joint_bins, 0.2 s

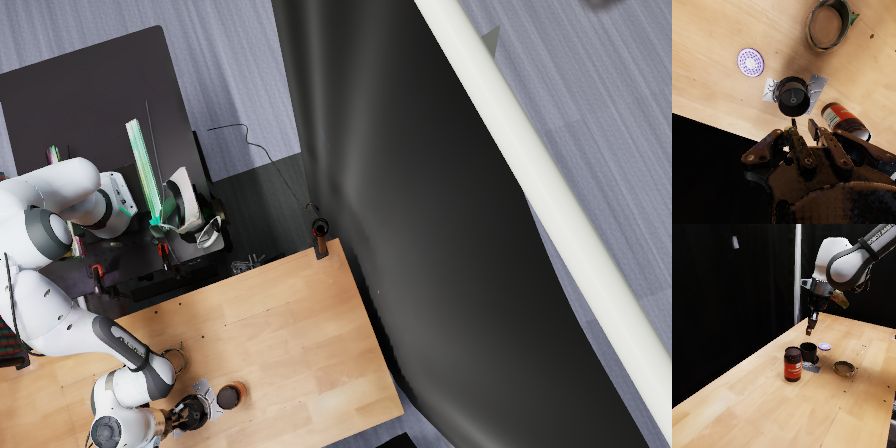R joints 10 26 0 -108 8 145 -28, 667 120 149, 16 10 -98, -51 86 1, 27. Camera 543 613 1545, -20 6 -98, 29 96 0

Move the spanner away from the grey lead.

128 128 128 127 128 129 127 78
